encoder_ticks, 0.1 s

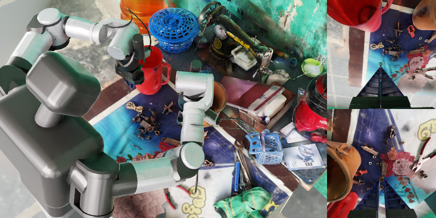R joints -70 -33 37 -73 -63 103 20, 444 -121 139, 0 1 -100, -92 -40 -1, 13. L joints -83 51 -58 -99 84 96 15, 394 118 203, 10 2 -99, 15 -99 0, 3. Camera -202 -676 1540, 38 40 -83, 72 -69 0
1252,1675,2470,1218,1332,3215,2273,13,1104,2633,1385,926,2999,3141,2219,3

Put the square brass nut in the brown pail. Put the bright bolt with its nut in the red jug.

1165,1658,2589,1180,1303,3203,2130,0,1067,2668,1377,1012,2981,3103,2387,0
